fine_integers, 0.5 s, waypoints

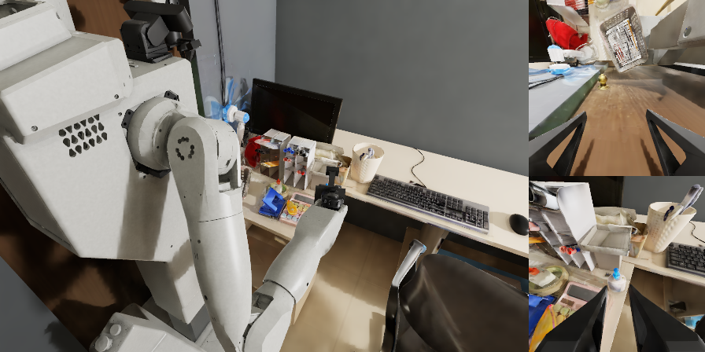R 465 -371 109, 85 29 -44, 33 -94 1, 32. L 393 213 489, -1 -3 -100, -100 1 1, 89. Camera -375 -568 832, 68 38 -62, 49 -87 0
46517,-37061,10913,-24929,-4321,-15568,3224,39257,21307,48854,21980,-22091,179,8941

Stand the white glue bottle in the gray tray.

50853,-35105,8797,-24848,-4312,-15663,3221,39257,21307,48854,21980,-22091,179,8941
